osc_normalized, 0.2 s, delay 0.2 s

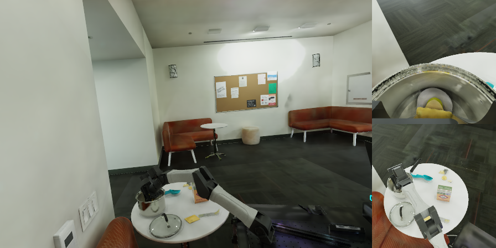R 618 -265 45, 72 -29 -63, -39 -92 -1, 50. Camera 138 696 646, 21 -97 -14, -98 -20 -9

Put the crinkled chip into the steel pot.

[0.004, 0.001, 0.000, -0.003, -0.003, 0.000, -0.07]
